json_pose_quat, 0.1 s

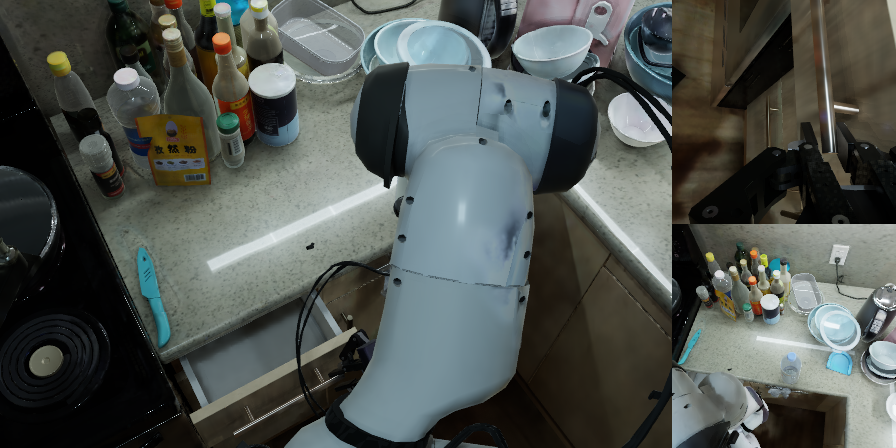R 302 69 -81, 5 70 -72, 77 43 47, 21. Camera -118 73 1030, 55 0 -83, 1 -100 0
{"arm": {"position": [0.302, 0.069, -0.081], "rotation": [0.140, -0.402, -0.834, -0.350], "gripper": 0.021}}

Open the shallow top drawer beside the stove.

{"arm": {"position": [0.288, 0.061, -0.082], "rotation": [0.144, -0.403, -0.839, -0.335], "gripper": 0.020}}
